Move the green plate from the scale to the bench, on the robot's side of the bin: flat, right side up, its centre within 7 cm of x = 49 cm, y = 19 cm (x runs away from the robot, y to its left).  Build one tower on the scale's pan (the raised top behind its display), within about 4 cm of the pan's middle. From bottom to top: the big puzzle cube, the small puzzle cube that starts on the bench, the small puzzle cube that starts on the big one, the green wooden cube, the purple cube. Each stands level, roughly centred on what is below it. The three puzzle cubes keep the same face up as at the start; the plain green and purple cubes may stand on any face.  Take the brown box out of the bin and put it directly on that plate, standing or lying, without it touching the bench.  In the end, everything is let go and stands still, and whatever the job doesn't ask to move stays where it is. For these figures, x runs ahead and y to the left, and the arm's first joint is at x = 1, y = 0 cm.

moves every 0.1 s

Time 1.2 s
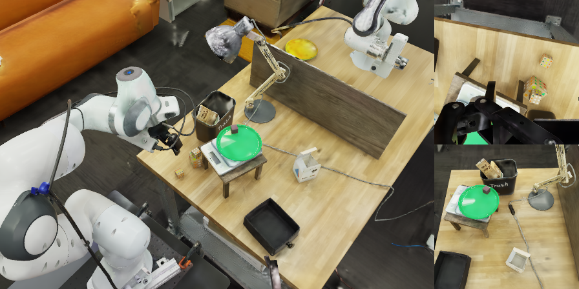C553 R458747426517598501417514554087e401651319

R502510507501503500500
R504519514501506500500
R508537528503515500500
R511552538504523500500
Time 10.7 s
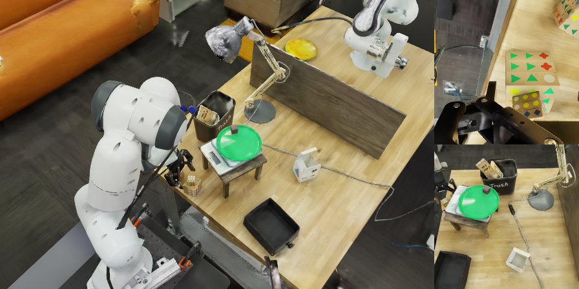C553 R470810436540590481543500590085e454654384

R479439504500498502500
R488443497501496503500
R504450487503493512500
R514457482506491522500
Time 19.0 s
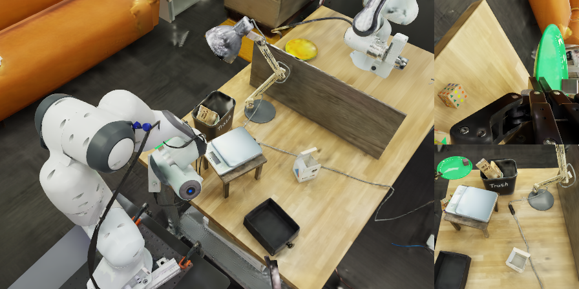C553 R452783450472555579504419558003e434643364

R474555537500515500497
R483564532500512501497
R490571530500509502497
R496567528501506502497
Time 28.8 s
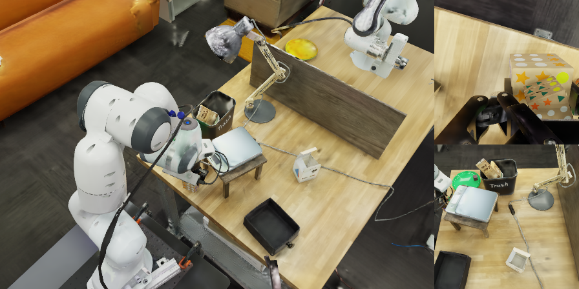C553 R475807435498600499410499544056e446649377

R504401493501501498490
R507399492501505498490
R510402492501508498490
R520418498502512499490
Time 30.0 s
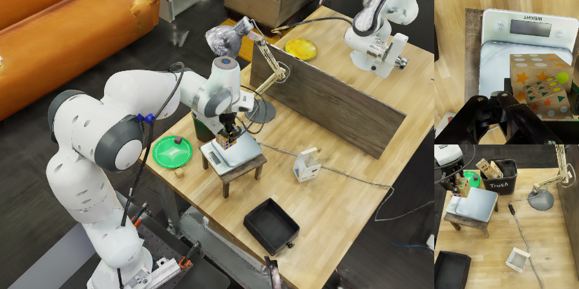C553 R510759451502600501442500581056e439643366

R543522525499511503490
R526527515499507502490
R515529509499503501490
R509527505
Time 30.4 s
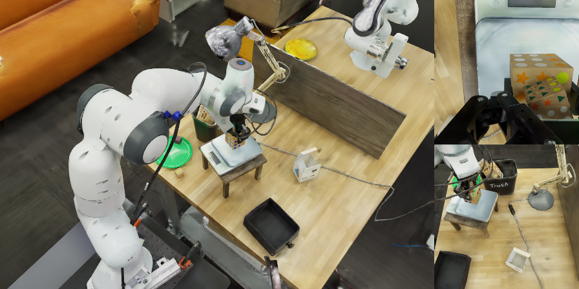C553 R517767455499600499448500585056e450647373

R507524504
R506516504
R506509504
R506503503
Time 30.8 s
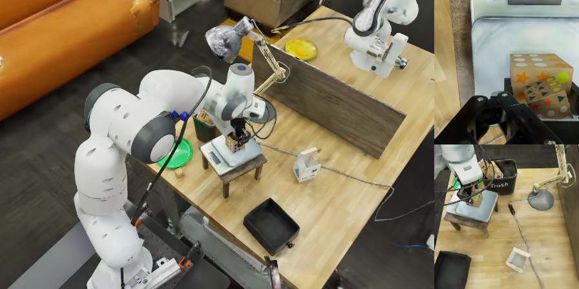C553 R517772456499600499448501585056e452649375

R506501503
R506500503
R505500503
R504500502
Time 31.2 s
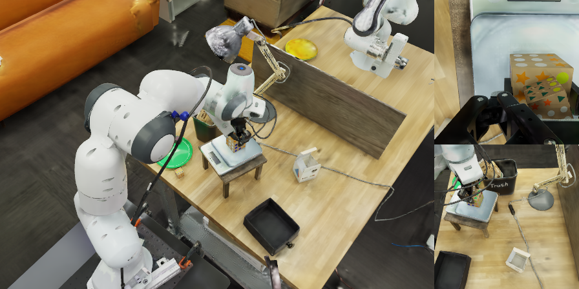C553 R518772456500600500448500585056e453649375

R503501501
R502501500
hold
hold
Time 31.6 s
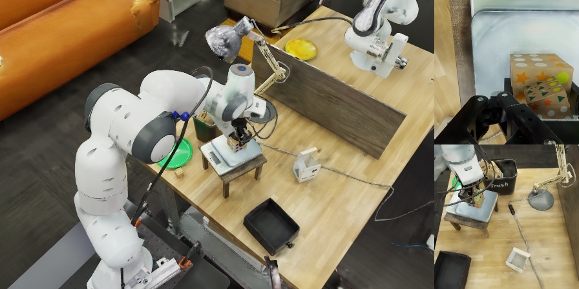C553 R519772456500600500448500585056e453649375

hold
hold
hold
hold
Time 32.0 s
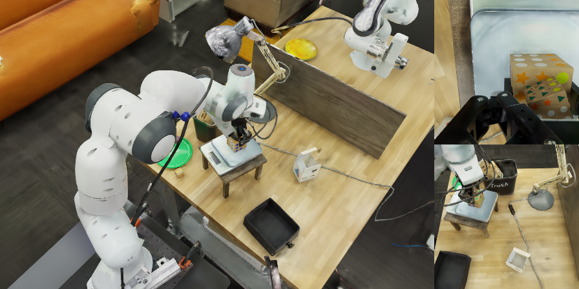C553 R519772457500600500448500585056e453649375

hold
hold
hold
R500500499500500500530
R500499500500500500530
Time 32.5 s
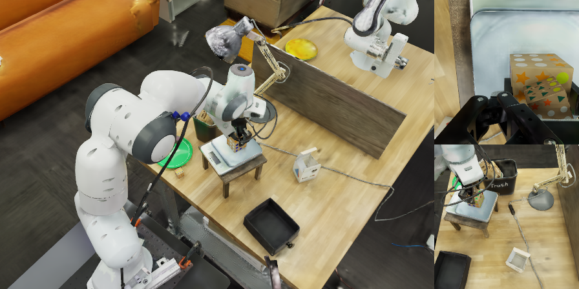C553 R519772457500600500448500585060e453649375

R500488500500500500530
R500477500500500500522
R498473499500492501512
R495472496499485501500
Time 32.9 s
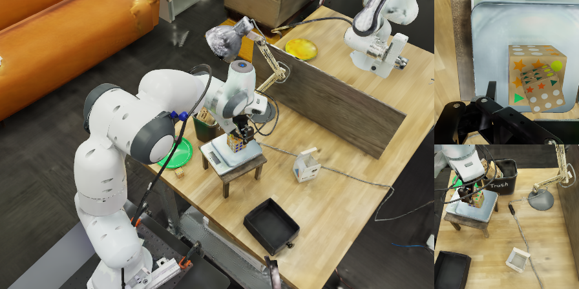C553 R520768458502600501445500584085e452649374

R493479494498476502500
R492487494498471502500
R492494494499474503472
R493497495499478503472
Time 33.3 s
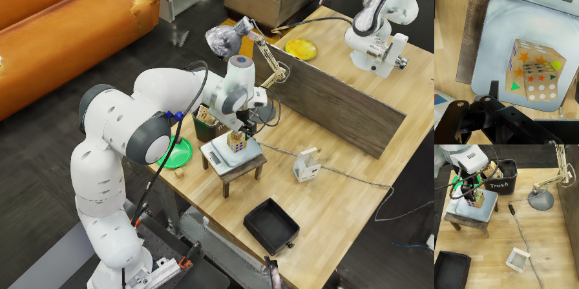C553 R520764458502600501428501569081e450648373

R493498495499486503466
R493499495499492503477
R492499496499496503477
R492499496499498503487
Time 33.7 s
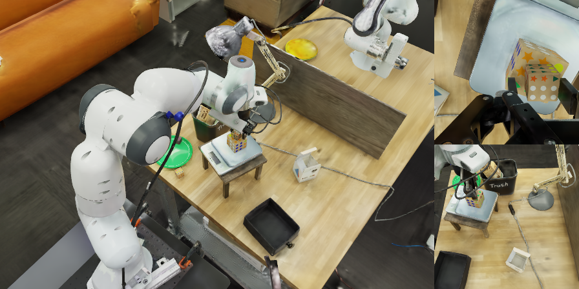C553 R520764457502600501421501561044e450648373

R493500496499498503460
R493500496499498503460
R494499497500499502461
R495499498500500502469
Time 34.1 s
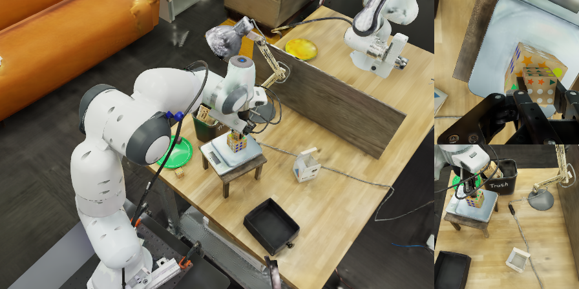C553 R519765457501600500420501560030e450648373

R496486498500500501470
R497474499500500501470
R496469499501504500470
R494469500501507499490
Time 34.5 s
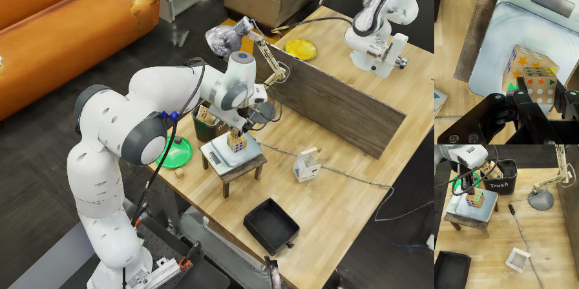C553 R517759456499600500420500561029e448646371

R484479498501517499490
R475489497500527499490
R466501496500536499490
R461508495500541499490
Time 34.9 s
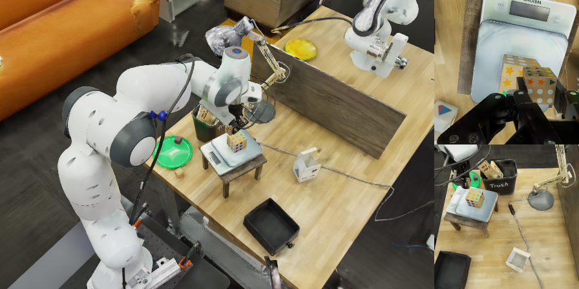C553 R513755455499600500434499575029e444645369

R459511495500544499490
R461512495500545498490
R464513496501546497490
R465514497501546496490
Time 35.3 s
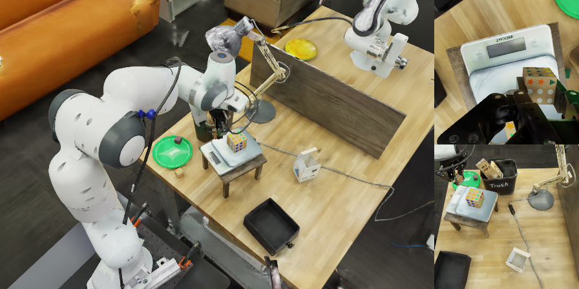C553 R499759453497600498476502597029e438643366

R465516497502546496490
R465517497502546496490
R464519497502546496490
R463521497502547496490
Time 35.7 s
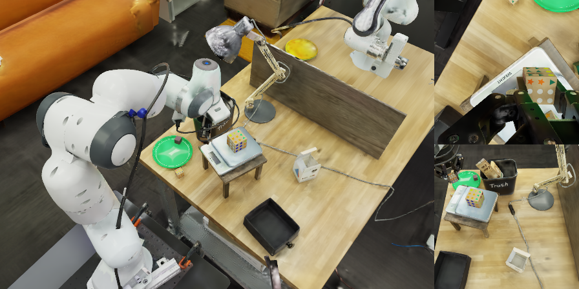C553 R489765451498600498520503598029e433642365

R459526498502547497490
R456531499502547497490
R452543500502544497490
R449554500502542497490
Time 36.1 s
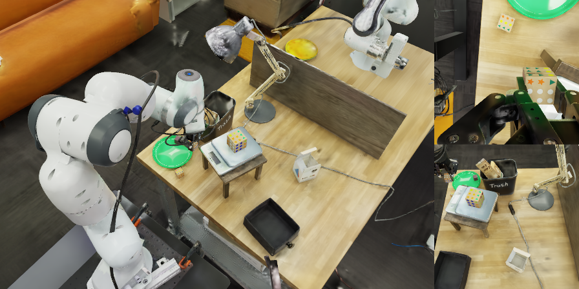C553 R478773450498600498556503583029e430642364

R451563502502535497490
R455569504502529498490
R467560506502520498490
R476549509502513500490
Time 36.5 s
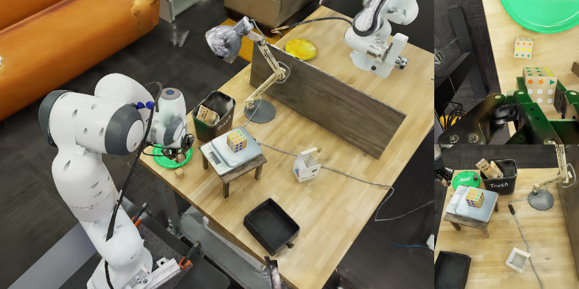C553 R463792448500600498579501561029e435644371

R486531510502508500490
R494517511503505500490
R499507510503503499490
R501502510503502498490
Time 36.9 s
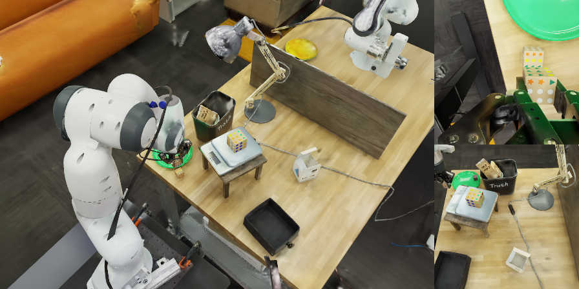C553 R460798448498600498582503558029e440646375

R502501510502502498490
R501501510502502498490
R500502508
R499502505
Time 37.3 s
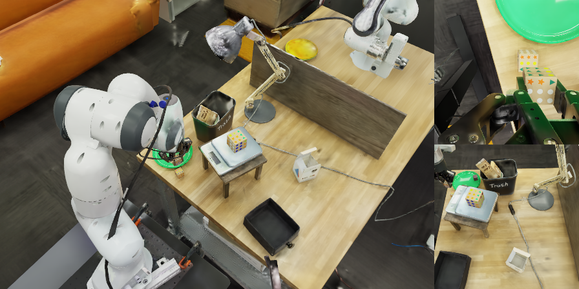C553 R460798450500600499583500556029e440646375

R500502503
R500502501
hold
hold
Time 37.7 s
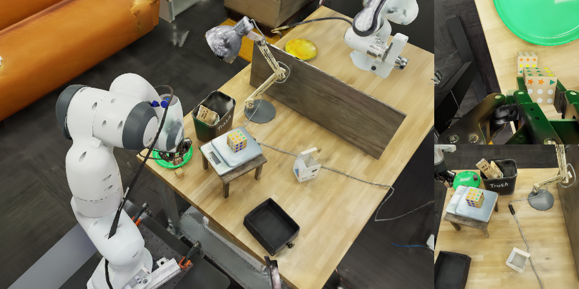C553 R460798450500600500583500556029e441646376

hold
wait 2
R501505499
R501511498
R502523497
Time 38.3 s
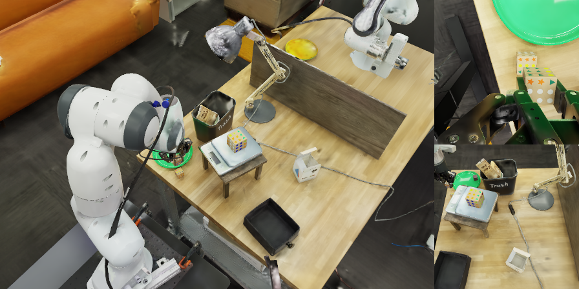C553 R461800450501600500583500556029e442647377

R501533496
R500536497
R499536499
R499530501
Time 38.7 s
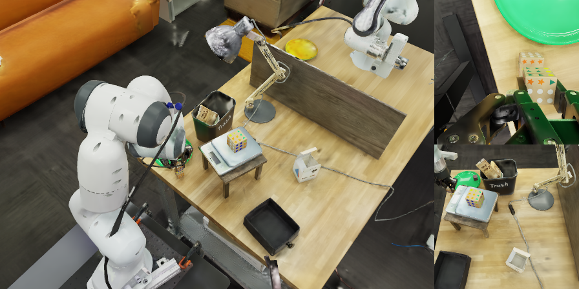C553 R461809448500600500583500556029e448651383

R499524503
R499515503
R500508503
R501502503
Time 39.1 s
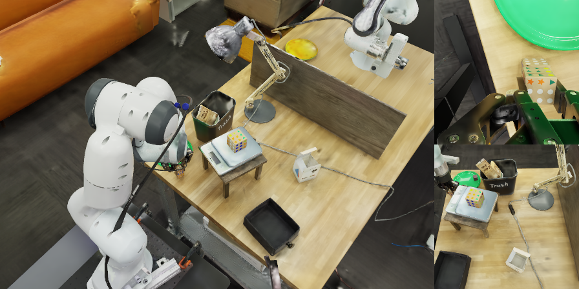C553 R461814449499600499583501556029e451654388

R501500502
R501499501
hold
hold
hold
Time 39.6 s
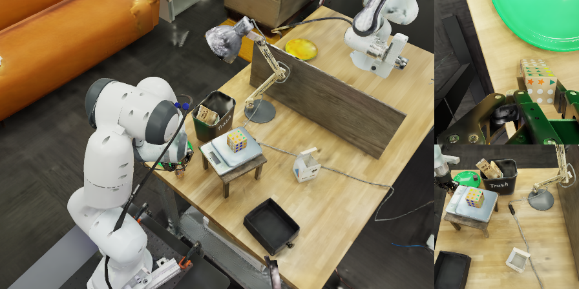C553 R461814449500600500583500556029e451654388

R500499500500499500524
R500498500500499500524
R499503502500499500524
R498507503500499500516
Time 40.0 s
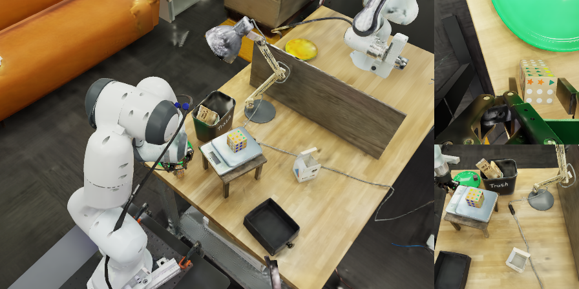C553 R461814449500600500583500556050e451655388

R498513503500499500507
R497518503
R498520502
R499520502
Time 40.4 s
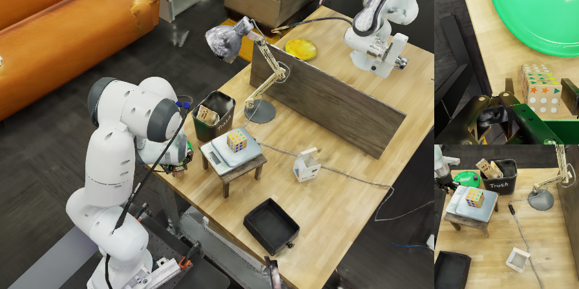C553 R460818450500600500582500557054e452657391

R500514502500501500485
R500509502500501500485
R500505502500501500489
R500502502
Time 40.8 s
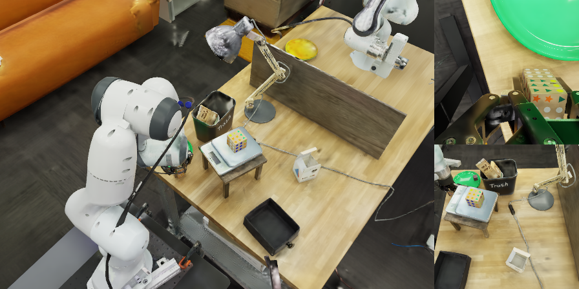C553 R460820450500600500582500557038e452658394

R500502501
hold
hold
hold
hold
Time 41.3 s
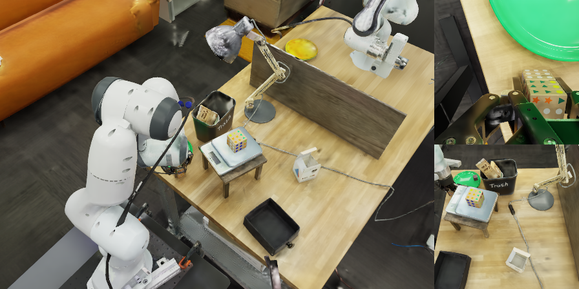C553 R460820450500600500583500556038e452659394

hold
hold
R500500500500500500461
R500500500500500500461
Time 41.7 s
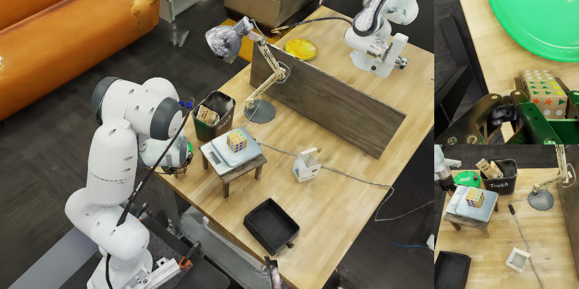C553 R460821450500600500583500556032e453659394

R500500500500500500465
R500500500500500500470
R500490500500500500470
R500479500500500500470
R501459500500498500490
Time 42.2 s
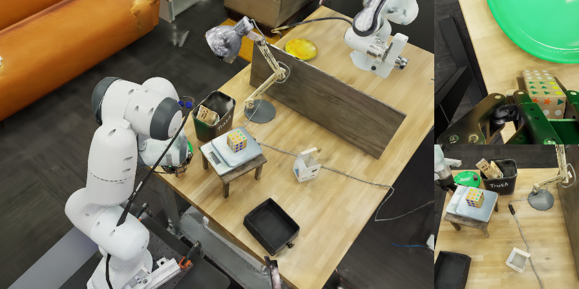C553 R460820451500600501583500556030e452658393

R502440498500496500490
R508426495499486500490
R513420490498478499490
R517425486497469499490
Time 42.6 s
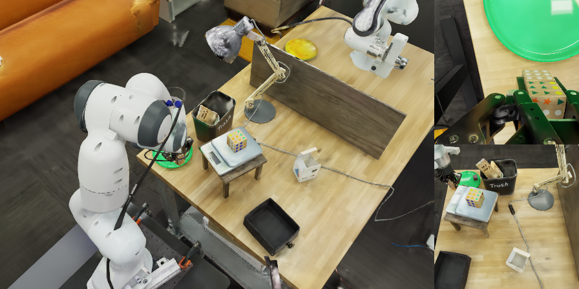C553 R462805456499600502577499563030e448651383

R517434484497464499490
R516445484497461499490
R516452487498459500490
R517458489498459501490
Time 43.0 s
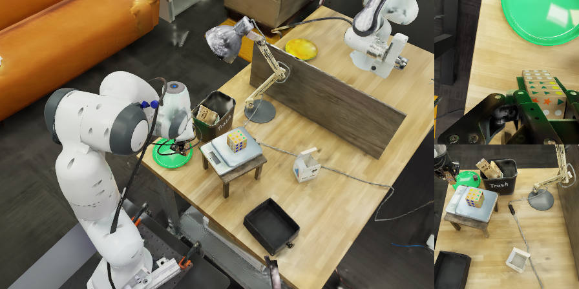C553 R469786455502600502545498589030e436644371

R518461492498459501490
R522462494498459502490
R525463494497458502490
R534461494497458503490
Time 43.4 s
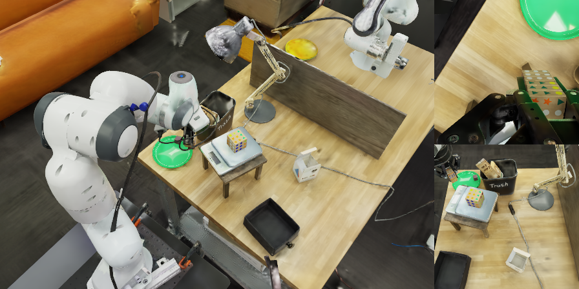C553 R477776455503600501505499600030e433643367

R540460495498459503490
R551457496498462503490
R558455496498464504490
R564455496498470504490
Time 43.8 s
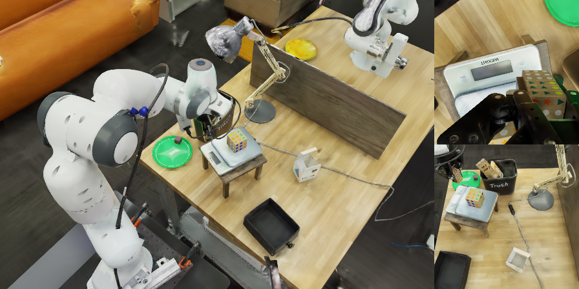C553 R494763455503600501469500595030e435643366

R567457498498475504490
R562464499498481504490
R556471501498485504490
R542480502498489504490
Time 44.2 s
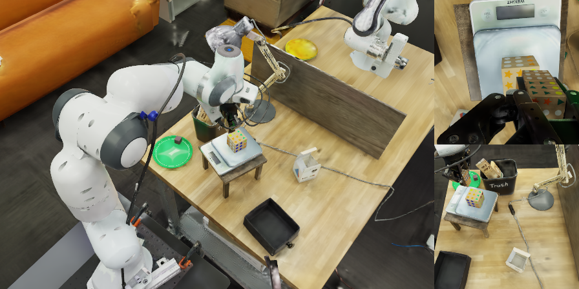C553 R511752455503600502455500589030e440643366

R530486502498491504490
R515492501498493504490
R505495500498494503490
R499497499498495503490
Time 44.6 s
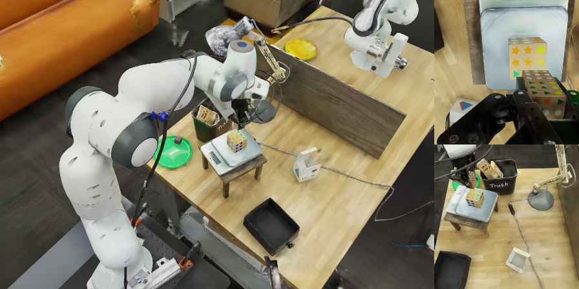C553 R519750457502600501451500587030e445645369

R497497497498496503490
R496497497499496503490
R496497497499496503490
R496497498499497502490
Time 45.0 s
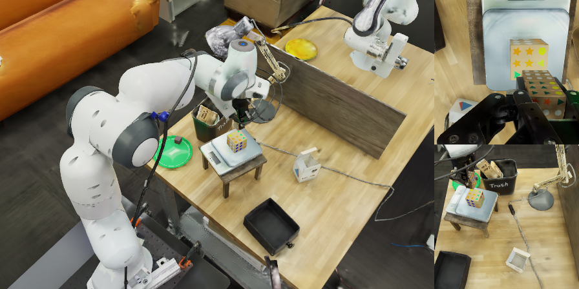C553 R519749457502600500449501586030e445645369

R497498499
R497499500
R498500500
hold
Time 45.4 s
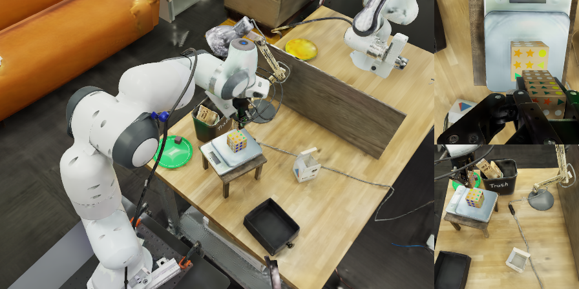C553 R519749456501600499448501585030e445645369

hold
hold
R498506501
R498512502
R498523502
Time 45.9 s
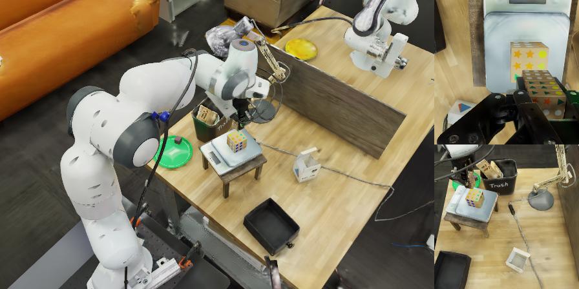C553 R519750456500600499447501585030e446645369

R499532502
R500535502
R501534502
R502529501
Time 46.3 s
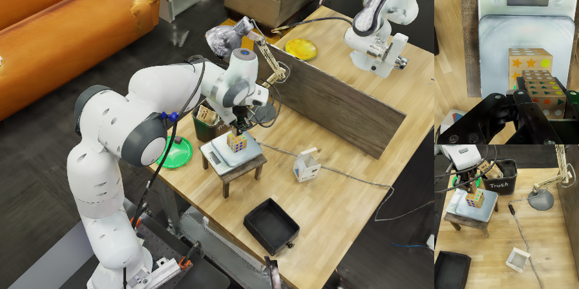C553 R518759456497600499447499585030e449647371

R503523501
R503515500501501497490
R504509500501501497490
R504504499500501496490
